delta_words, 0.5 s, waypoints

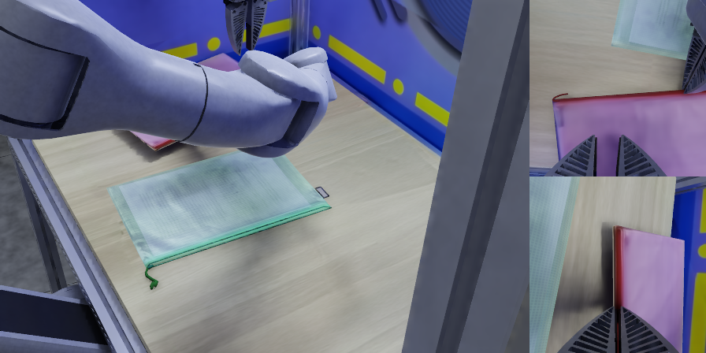R -138 741 1117, -51 65 57, -42 -76 49, 2. L -43 610 1229, -9 99 11, -81 0 -59, 22. Camera 788, 0 61 79, 100 0 0

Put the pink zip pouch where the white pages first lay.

R right 4 up 3 away 3 tipaway 0 close 2 L right 0 open 1
